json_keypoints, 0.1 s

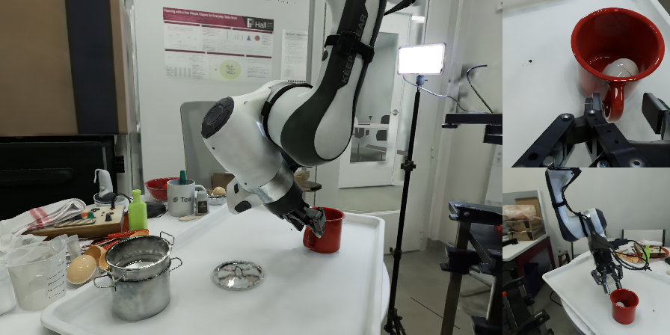R 467 -128 69, -30 -65 -70, -92 39 3, 45. Camera 345 485 323, 38 -90 -20, -92 -39 1
{"arm": {"points": [502.7, -49.8, 153.1, 496.9, -140.4, 68.2, 436.7, -114.9, 70.2]}}

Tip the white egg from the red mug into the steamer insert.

{"arm": {"points": [503.4, -54.6, 143.8, 499.1, -145.1, 58.6, 439.4, -119.2, 58.9]}}
